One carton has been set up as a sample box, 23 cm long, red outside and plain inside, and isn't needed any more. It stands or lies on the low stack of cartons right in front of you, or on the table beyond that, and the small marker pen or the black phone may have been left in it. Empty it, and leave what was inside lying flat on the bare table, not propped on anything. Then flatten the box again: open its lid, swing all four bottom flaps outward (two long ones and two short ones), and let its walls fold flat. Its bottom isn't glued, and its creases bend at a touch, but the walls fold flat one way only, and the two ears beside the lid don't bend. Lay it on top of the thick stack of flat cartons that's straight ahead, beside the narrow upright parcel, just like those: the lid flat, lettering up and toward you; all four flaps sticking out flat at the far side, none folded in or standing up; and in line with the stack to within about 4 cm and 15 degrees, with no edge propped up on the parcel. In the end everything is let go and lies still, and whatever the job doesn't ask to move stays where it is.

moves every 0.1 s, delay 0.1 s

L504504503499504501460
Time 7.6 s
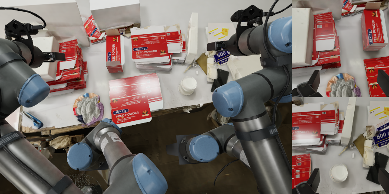C572 R571639349494586550600502507087 L404644336498588547600499507088

L508508506498508502460
L517518514496517504462
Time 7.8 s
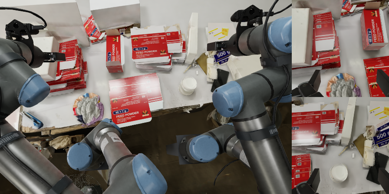C572 R571639349494586550600502507087 L405644337498588547600500504078

L523525519494523506478
L533535526492532508493
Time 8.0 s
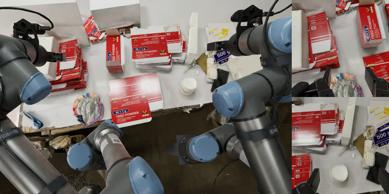C572 R571639349494586550600502507087 L408648339501590545600502493051

L537540530490536509500
L541544532489540510500
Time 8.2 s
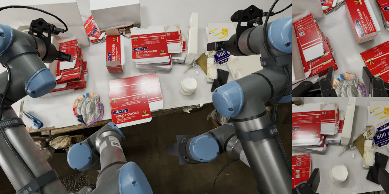C572 R571639349494586550600502507087 L414654344505592539596506473048

L541543533489540510500
L541542533490541510500
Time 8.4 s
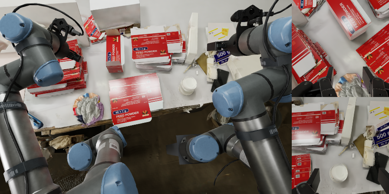C572 R571639349494586550600502507087 L421662351508595530585509449048

L540543533490541510500
L540543533490541510500
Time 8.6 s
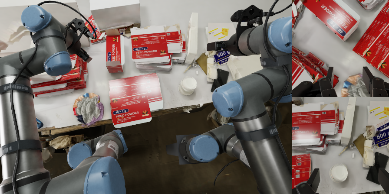C572 R571639349494586550600502507087 L428670357509597521569509428048

L540543533490540510500
L537544531491537509500
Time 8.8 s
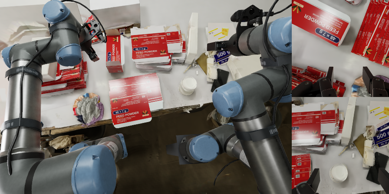C572 R571639349494586550600502507087 L435678363508599512547507412048

L533545527492533509500
L522547518494522506500
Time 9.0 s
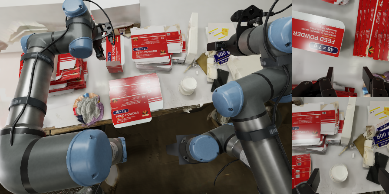C572 R571639349494586550600502507087 L442686369504600504525503403048

L514549512496514504500
L505540505499505501500
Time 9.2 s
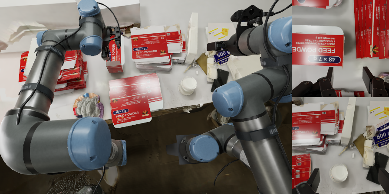C572 R571639349494586550600502507087 L446695373501600500511500401048

L502531502
L500515500
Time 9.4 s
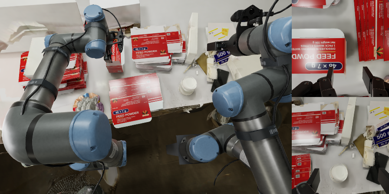C572 R571639349494586550600502507087 L447702373500600500508500400048

L500507500
hold
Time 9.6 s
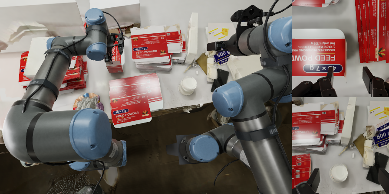C572 R571639349494586550600502507087 L446705373500600500508500400048

hold
L500507500
L500513500
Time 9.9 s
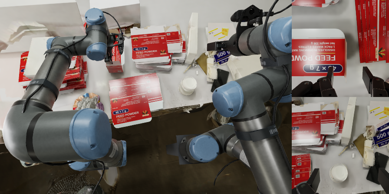C572 R571639349494586550600502507087 L446705373500600500508500400048

L500523501
L500529501
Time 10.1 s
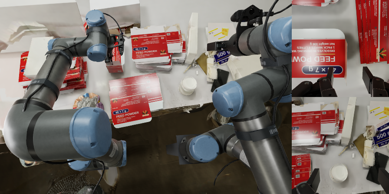C572 R571639349494586550600502507087 L446708373500600500508500400048

L500528501
L500522500
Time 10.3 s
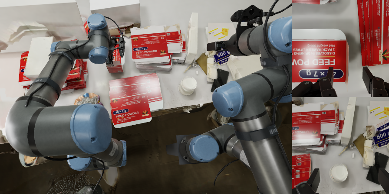C572 R571639349494586550600502507087 L446713374500600500508500400048

L500511500
L500505500
